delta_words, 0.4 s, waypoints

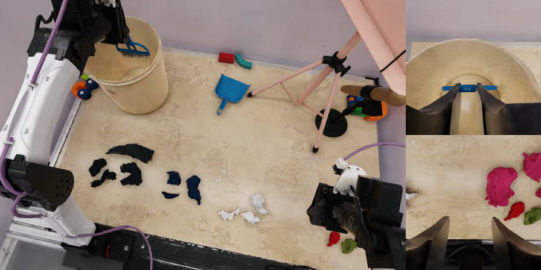R 317 626 -3, 7 93 35, 98 -1 -19, 50. L -225 473 477, 15 48 86, 98 1 -18, 18. Camera 755, 0 94 33, 100 0 0

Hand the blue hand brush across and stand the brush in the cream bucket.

R tipaway 0 open 1 L left 2 down 70 away 17 tipnear 2 ccw 1 close 18
